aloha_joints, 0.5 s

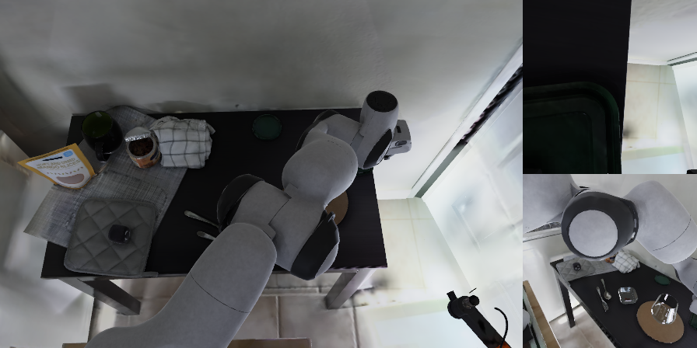R joints -36 69 -2 -64 -6 137 7, 602 -476 23, 0 -13 -99, 10 -99 13, 76. Camera 13 -170 1126, 44 0 -90, 0 -100 0
[-0.631, 1.196, -0.034, -1.116, -0.097, 2.389, 0.116, 0.97]

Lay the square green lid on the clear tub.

[-0.693, 1.131, -0.062, -1.294, -0.078, 2.502, 0.145, 1.00]
